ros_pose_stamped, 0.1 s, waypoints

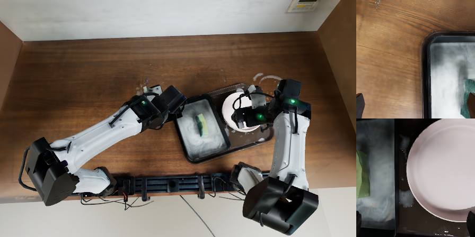R 228 -276 154, 35 27 -90, 26 -95 -18, 94. L 247 25 155, 43 -6 -90, 25 -95 18, 93. Camera -44 -24 843, 36 -1 -93, -4 -100 -1
right_pose: {position: {x: 0.2281, y: -0.2761, z: 0.1543}, orientation: {x: -0.967, y: -0.113, z: -0.196, w: 0.115}}
right_gripper: {position: 0.0939}
left_pose: {position: {x: 0.2470, y: 0.0255, z: 0.1554}, orientation: {x: 0.965, y: 0.141, z: 0.213, w: 0.061}}
left_gripper: {position: 0.0934}

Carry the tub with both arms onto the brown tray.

finished: true
